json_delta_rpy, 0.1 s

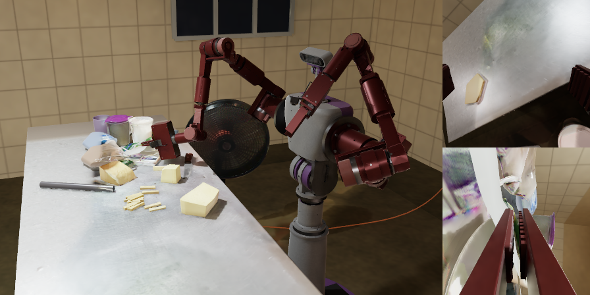R 532 -549 78, 64 -72 -27, 18 -20 96, 3. L 363 379 394, 65 1 -76, -48 -77 -42, 92. Base. Camera 1040 1416 789, -39 -86 -34, -91 41 0

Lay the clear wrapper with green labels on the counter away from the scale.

{"right": {"position": {"x": -1.2, "y": -1.1, "z": 2.7}, "rotation": {"roll": -0.5, "pitch": -0.2, "yaw": -0.1}, "grip": 0.00}}
